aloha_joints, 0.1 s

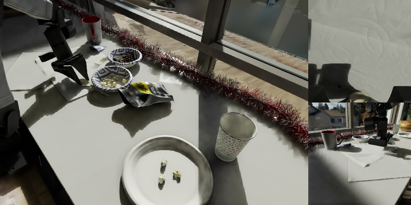R joints 35 107 73 -65 20 -68, 288 82 21, 7 -37 -93, 97 24 -2, 32. Camera 58 -543 476, 51 53 -67, 74 -67 3
[0.607, 1.871, 1.278, -1.140, 0.355, -1.181, 0.43]

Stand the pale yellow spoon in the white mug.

[0.606, 1.869, 1.295, -1.147, 0.353, -1.175, 0.37]
